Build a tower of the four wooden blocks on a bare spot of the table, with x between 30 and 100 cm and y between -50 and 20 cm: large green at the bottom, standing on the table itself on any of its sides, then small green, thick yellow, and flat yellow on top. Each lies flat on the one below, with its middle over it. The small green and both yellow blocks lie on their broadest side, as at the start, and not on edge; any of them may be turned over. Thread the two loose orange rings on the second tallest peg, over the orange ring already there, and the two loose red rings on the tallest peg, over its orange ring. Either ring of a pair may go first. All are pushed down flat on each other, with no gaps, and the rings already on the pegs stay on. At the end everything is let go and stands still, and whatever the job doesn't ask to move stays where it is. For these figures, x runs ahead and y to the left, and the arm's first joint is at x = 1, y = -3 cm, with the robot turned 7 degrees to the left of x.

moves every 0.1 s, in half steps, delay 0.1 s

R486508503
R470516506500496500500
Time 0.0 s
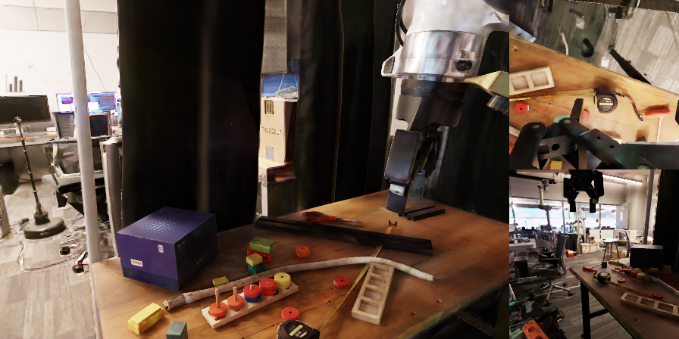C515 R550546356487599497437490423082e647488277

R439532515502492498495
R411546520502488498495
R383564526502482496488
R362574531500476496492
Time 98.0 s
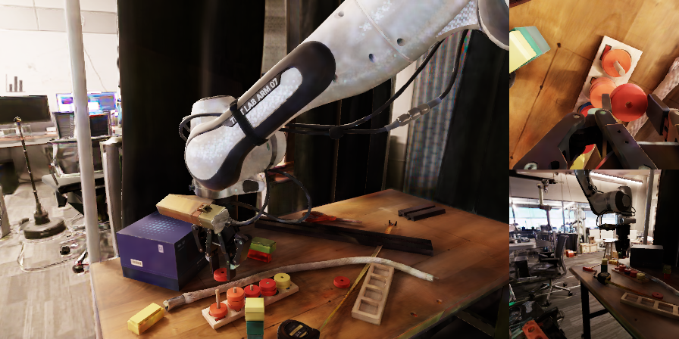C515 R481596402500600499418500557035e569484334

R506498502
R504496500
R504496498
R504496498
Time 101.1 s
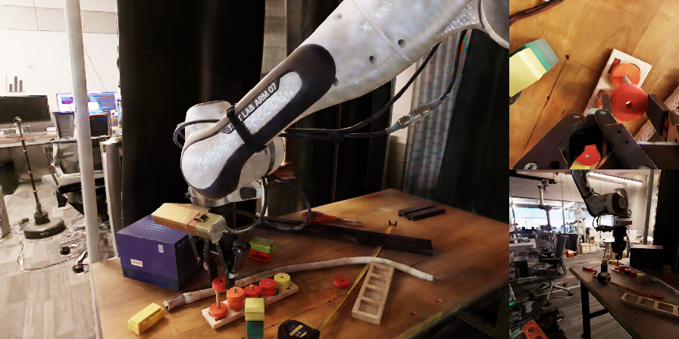C515 R481598396502600499417502556035e569484333

R490512497
R490510499
R490506501
R488506501
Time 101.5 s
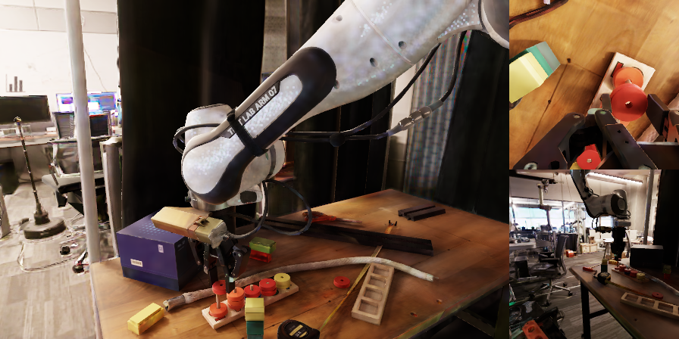C515 R481599396502600499417502556035e569484333

R488504501
R488504501
R490506501
R494506502
R496506504
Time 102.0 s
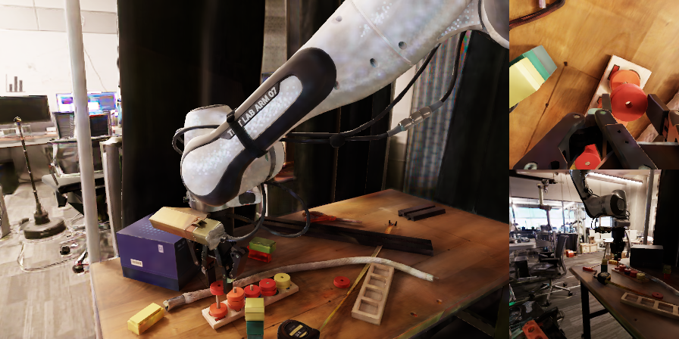C515 R480600395500600500418500557035e569484333

R498506506
R498506506
R498506506
R498506504
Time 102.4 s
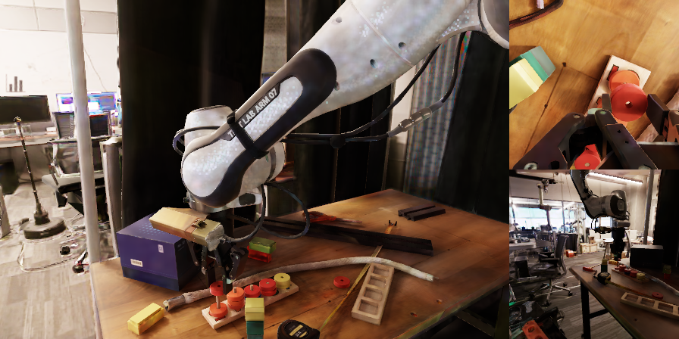C515 R480600396500600500418500557035e569484333

R496504502
R496504502
R494504502
R494504504
R494504504
R494504504
R496504504
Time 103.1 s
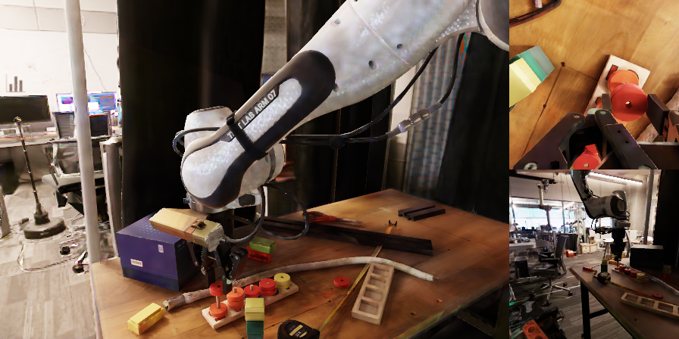C515 R480600396500600500418500557035e568484333

R496506504
R496506504
R496506504
R496506502
R498508502
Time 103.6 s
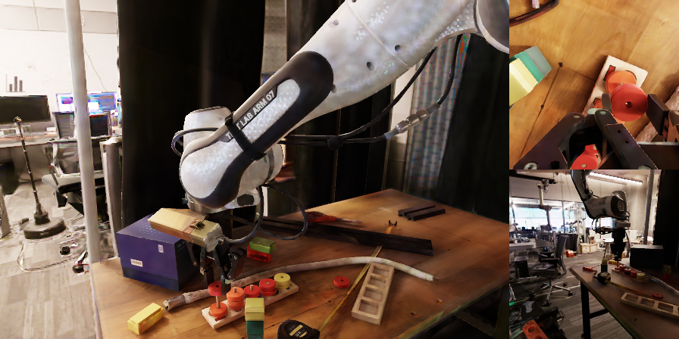C515 R479601396500600500418500557035e568485333

R498504504
R498498502
R498496502
R500498500
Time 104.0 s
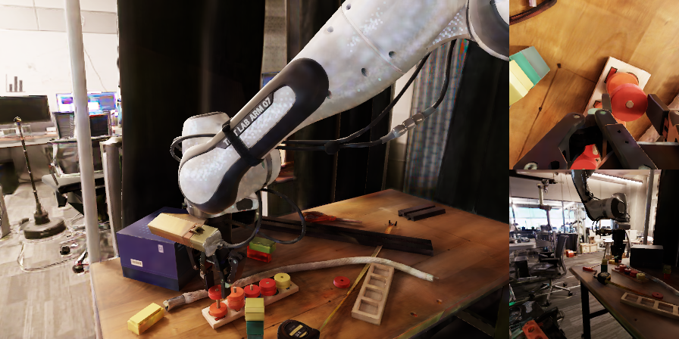C515 R479603397501600500418501557035e566486334

R502502498
R502508498
R502512498
R502516496
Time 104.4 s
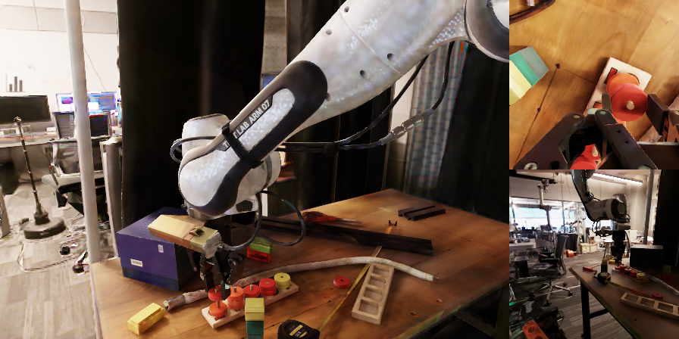C515 R479604397501600500418501557035e566486334

R504516496
R504516494
R504516494
R504510494
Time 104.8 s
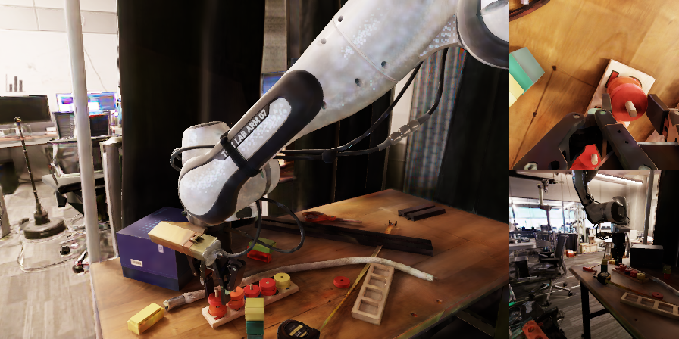C515 R479607397501600500418501557035e565487335

R506510494
R506510492
R506506492
R506504492
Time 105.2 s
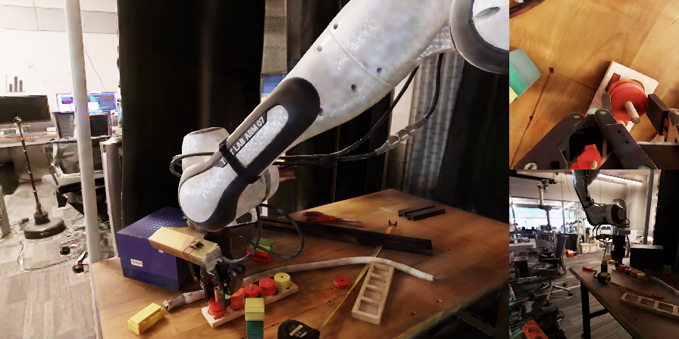C515 R478610397501600501418501557035e564488335

R506502490
R506500490
R506500490
R506500490
R508500490
R508500490
R508500490
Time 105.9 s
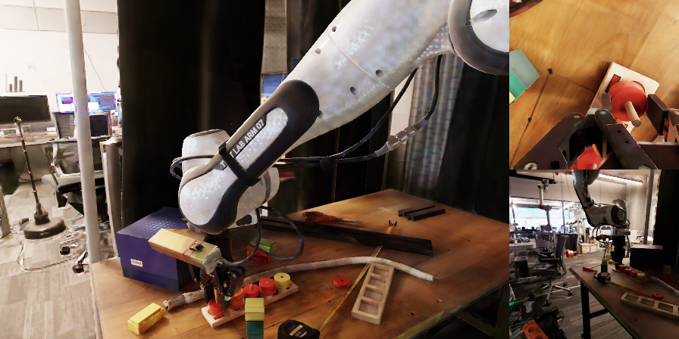C515 R478610397501600501418500557035e563488335

R508500490
R506500490
R508500490
R508500490
R506500490498500502520
R508500490498500502521
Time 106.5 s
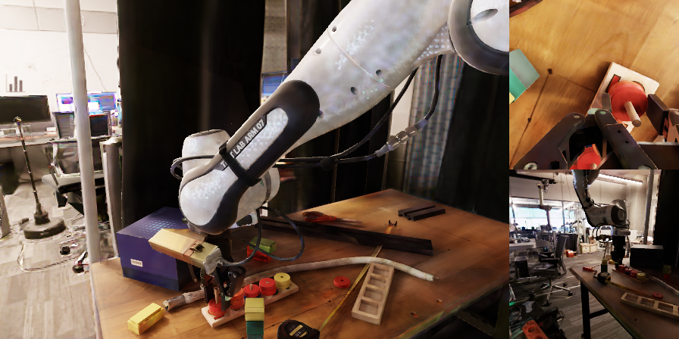C515 R478610397501600501418500557035e563488335

R506500490498500502520
R506498490498500502514
R504492494498500502505
R502490494
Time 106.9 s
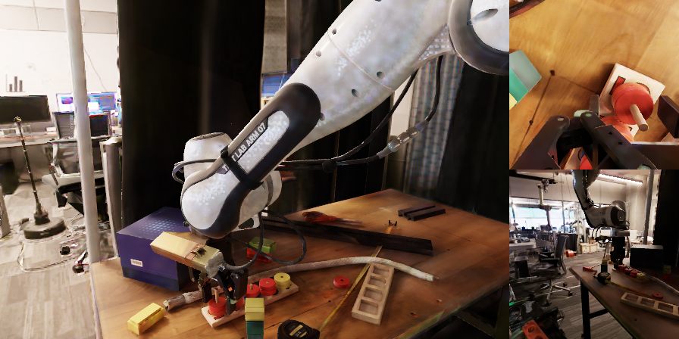C515 R479612397501600501418500557056e563488335

R500488496
R502490496
R502494498
R502498498
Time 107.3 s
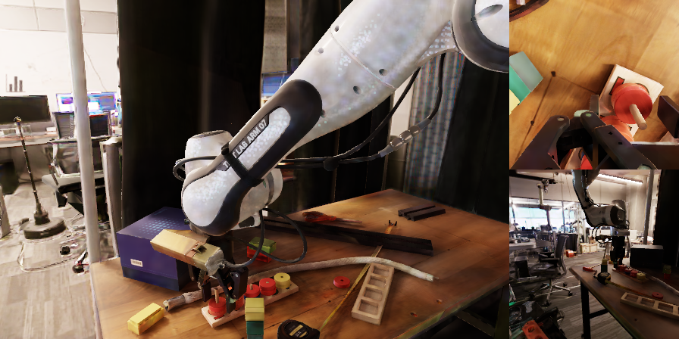C515 R479610396500600500418500557055e564488335

hold
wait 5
R500482500
R500462500
R510430504500494498500
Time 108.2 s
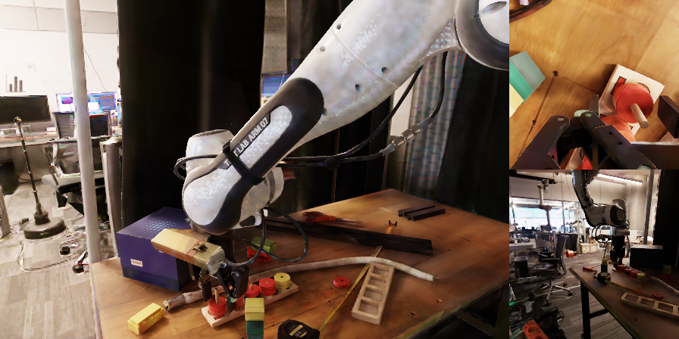C515 R479610396500600500418500557055e565487335

R522402507500490498500
R565410525500464498500
R606430543500442498500
R636464553502422496500
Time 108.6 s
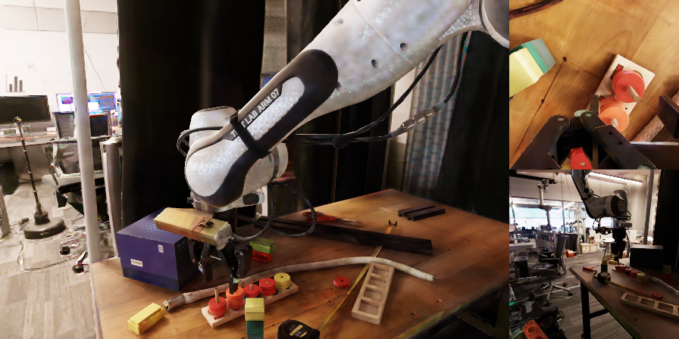C515 R482599397498600499413499549055e570483333

R646490551502414496500
R638504543502408496500
R624506538504404498500
R612506536506404500500
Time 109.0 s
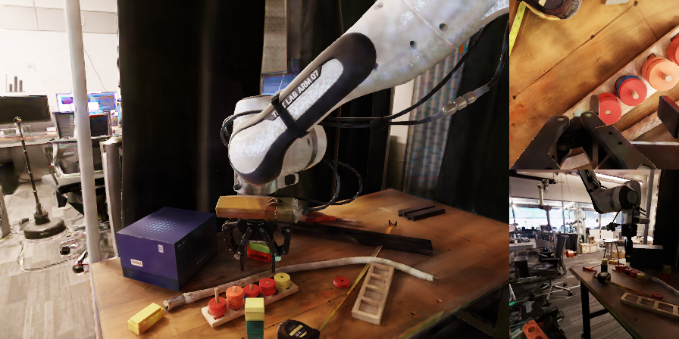C515 R504597406500600497400500502055e581478333

R606506537506404500500
R606504539508404500500
R608504541508402500500
R614502546508402500500
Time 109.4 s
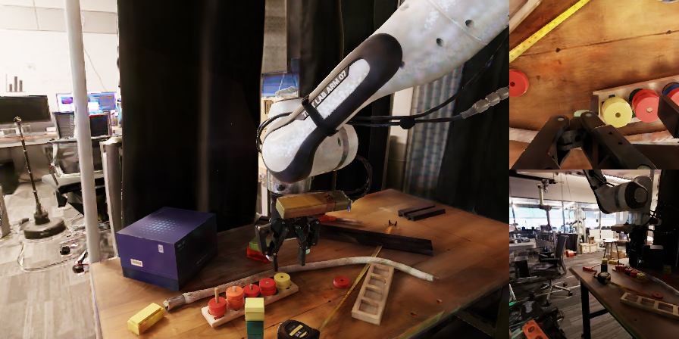C515 R519599411500600497411499455055e587476333

R620502548508402500500
R620506550506410500500
R616510550506418500500
R598516543506434500500
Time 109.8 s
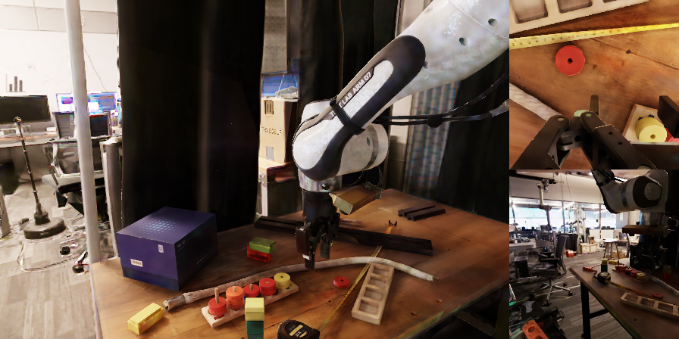C515 R535600416500600497437498423055e592475333

R580522538506448500500
R553526527506466500500
R531526522506480500500
R511520517506490500500
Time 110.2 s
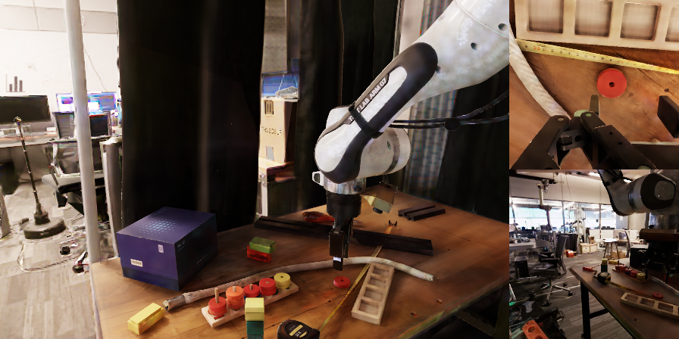C515 R548604420501600497459498409055e594475333

R503514516506496500500
R499508518506498500500
R497506518
R497504520
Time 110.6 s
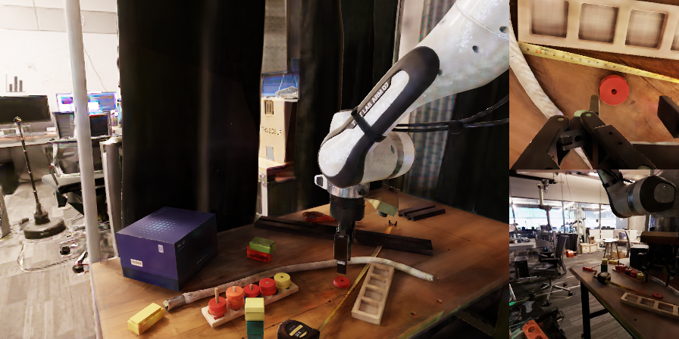C515 R548605419501600498461498408055e595475334

R497504518
R499506516
R499504512
R500504508
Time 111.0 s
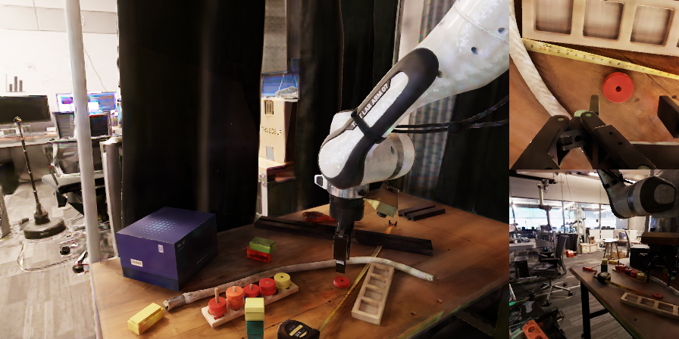C515 R548605421500600500461500408055e594475334

R500500506
R498498504
R498496504
R500496504
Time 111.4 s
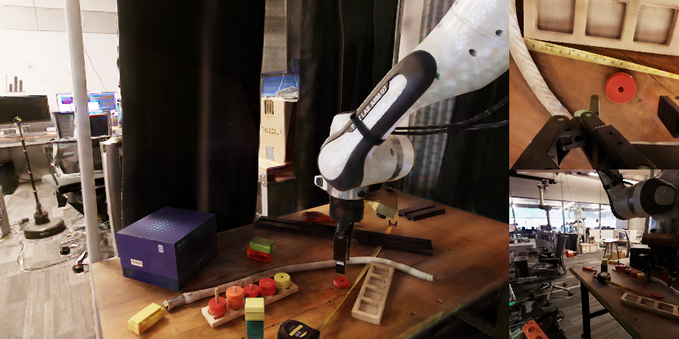C515 R548605421500600500461500408055e594475334

hold
hold
hold
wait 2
R502518498
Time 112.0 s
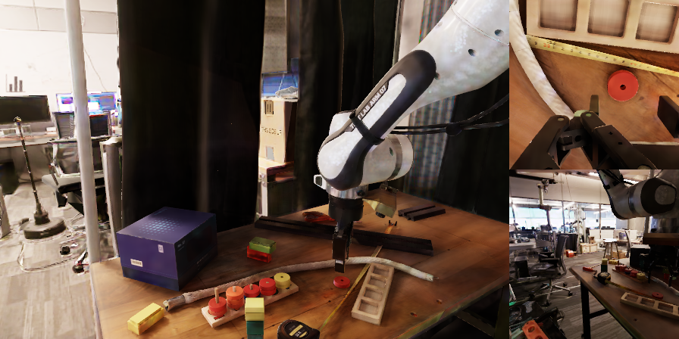C515 R548605422500600500461500408055e593475335

R500538498
R500554498
R498566500
R496556500
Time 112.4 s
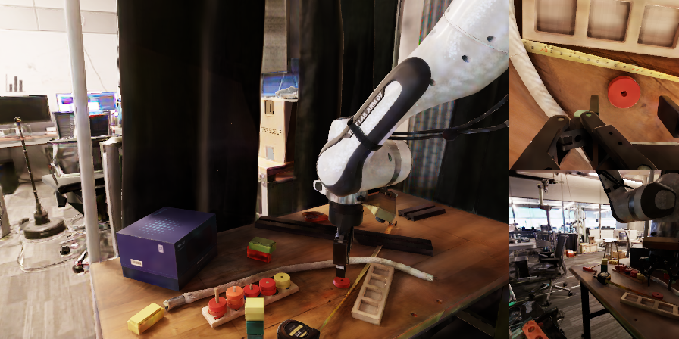C515 R549611422502600500461500408055e591476337

R494544498
R492524498
R490510496502502506500
R488502495502502508500
